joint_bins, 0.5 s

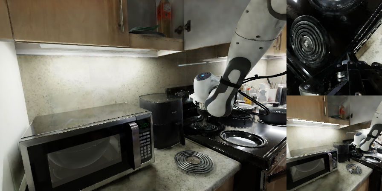R joints 17 23 -39 -126 -31 163 -16, 587 -260 140, 22 -46 -86, -40 76 -51, 0. Camera 163 485 455, 80 -58 -15, -59 -81 -5

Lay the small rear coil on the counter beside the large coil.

80 149 165 160 156 125 84 0
